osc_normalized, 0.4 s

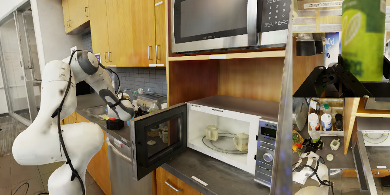R 730 208 141, 90 -38 -23, 39 92 2, 61. Camera -231 -559 504, 74 65 -19, 65 -76 -4

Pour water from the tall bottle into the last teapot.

[0.001, 0.004, -0.003, -0.002, -0.006, 0.001, 0.50]
